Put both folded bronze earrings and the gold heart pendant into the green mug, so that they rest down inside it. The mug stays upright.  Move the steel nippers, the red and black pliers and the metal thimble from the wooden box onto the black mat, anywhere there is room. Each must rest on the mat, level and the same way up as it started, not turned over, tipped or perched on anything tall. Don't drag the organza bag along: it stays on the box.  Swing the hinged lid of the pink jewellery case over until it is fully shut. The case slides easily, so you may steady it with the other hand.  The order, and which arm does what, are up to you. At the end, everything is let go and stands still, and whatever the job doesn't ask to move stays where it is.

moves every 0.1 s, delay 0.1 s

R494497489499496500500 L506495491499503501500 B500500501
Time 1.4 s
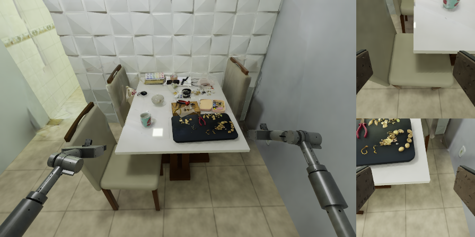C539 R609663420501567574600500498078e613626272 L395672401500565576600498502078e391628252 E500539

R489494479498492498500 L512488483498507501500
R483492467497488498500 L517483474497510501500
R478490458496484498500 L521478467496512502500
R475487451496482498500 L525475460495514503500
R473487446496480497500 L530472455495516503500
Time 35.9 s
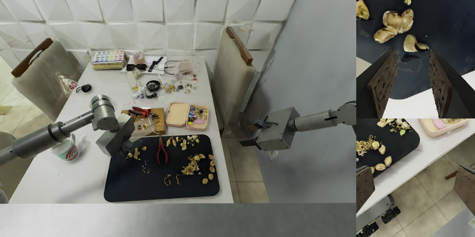C552 R564641341453582533557500582078e633621242 L440671339500600500457500410029e367611289 E500552

hold
hold
hold
L499511499500500500517
L497521497500500500517
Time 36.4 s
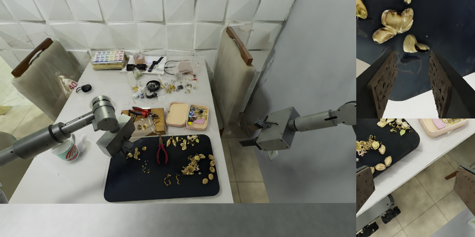C552 R564641341453582533557500582078e633621242 L440672339500600500457500410036e367612288 E500552

L498519497
L499515499
L500512500
L500509499
L500506499
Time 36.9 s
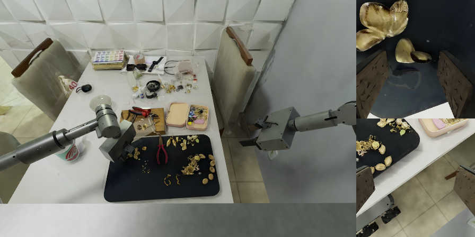C552 R564641341453582533557500582078e633621242 L439680338500600500457500410046e367613286 E500552

L500505500
L500503500
hold
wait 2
L500500500500500500495
L500500500500500500495
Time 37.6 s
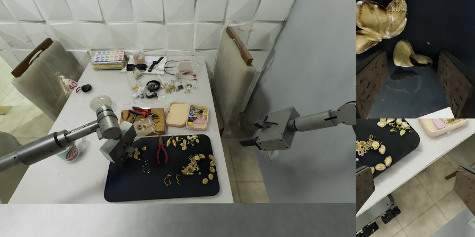C552 R564641341453582533557500582078e633621242 L439681338500600500457500410045e367613285 E500552

L500501500500500500490
L500501500500500500490
L500500500500500500490
L500500500500500500490
L500501500500500500490
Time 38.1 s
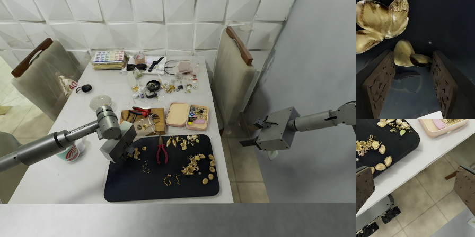C552 R564641341453582533557500582078e633621242 L440681339500600501457501410033e367613285 E500552

L500500500500500500495
L500500500500500500495
L500501500500500500495
L500501500500500500505
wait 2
L499488500
L499475500
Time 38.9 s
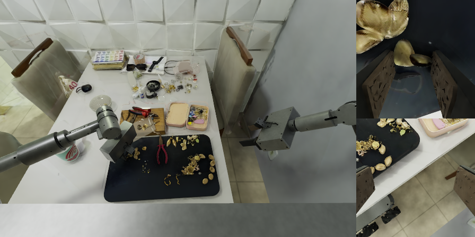C552 R564641341453582533557500582078e633621242 L439681338500600500456500410033e366612285 E500552

L485467502
L472462504
L461459505
L455458505
L457469504500493500500
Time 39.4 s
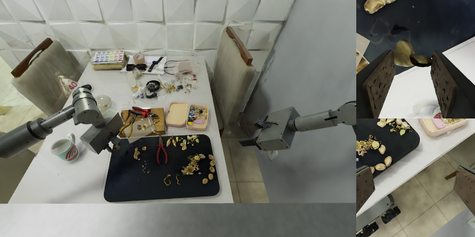C552 R564641341453582533557500582078e633621242 L427661339500600500456500410033e358609285 E500552

L461480504500485500500
L468488503500478499500
L474493502501474499500
L474497502501473499500
L474499502500472499500
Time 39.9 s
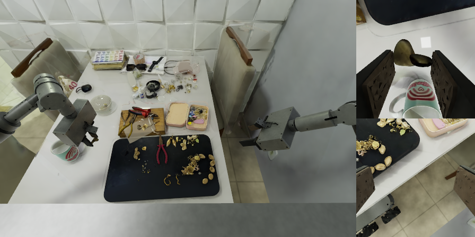C552 R564641341453582533557500582078e633621242 L408652341501600501491501400033e349606278 E500552

L473500502500472499500
L473500502500473499500
L473501501500473499500
L473501502500472499500
L472501502500472499500
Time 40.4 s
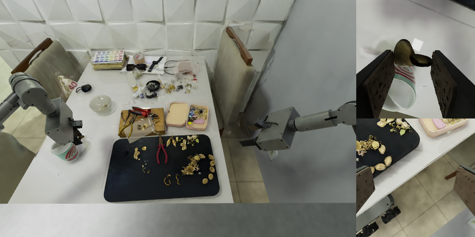C552 R564641341453582533557500582078e633621242 L394652342502600503544501410033e348609269 E500552

L472501502501473499500
L472501501500474499500
L474502501500474499500
L477504502501481499500
L479506501500488499500
